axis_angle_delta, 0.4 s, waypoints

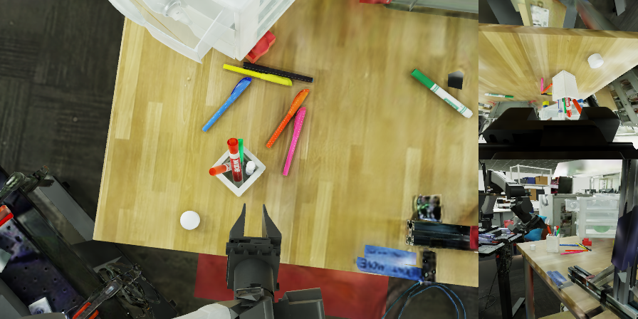R 478 -191 160, 44 46 -77, -69 73 4, 27. Camera 459 -174 1023, 7 7 -100, 72 -69 0

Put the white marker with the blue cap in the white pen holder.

position: -0.1 0.6 2.1; rotation: -0.27 -0.81 0.51 2.6; gripper: 2.7
